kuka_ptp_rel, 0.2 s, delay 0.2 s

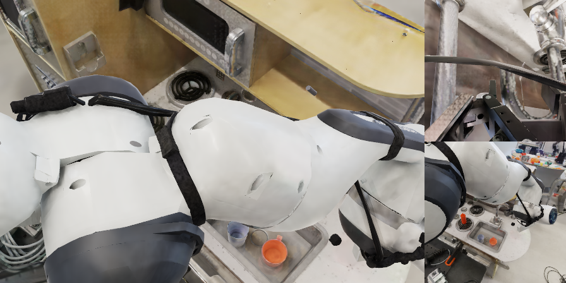R joints -28 69 -2 -65 64 118 -125, 733 -211 146, 42 64 -64, -83 55 1, 56. Camera 238 -348 898, 37 41 -83, 74 -67 0

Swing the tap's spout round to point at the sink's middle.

PTP_REL {A1 0.24, A2 0.83, A3 0.10, A4 0.97, A5 -0.02, A6 0.18, A7 0.29}
GRIP(56.5)
